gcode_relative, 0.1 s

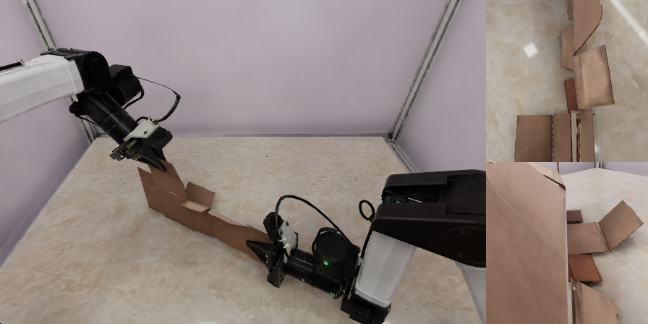R 240 -15 64, 51 85 -13, 85 -52 -5, 1. L 340 178 208, -17 -61 -77, -86 48 -19, 0. Camera -86 4 580, 76 0 -65, 0 -100 0

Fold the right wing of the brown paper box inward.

T1 G91 G1 X-0.3 Y0.0 Z0.4 A0.0 B-0.1 C-0.1 S0.0
T2 G91 G1 X0.4 Y-0.4 Z-0.2 A0.0 B0.0 C0.0 S0.0
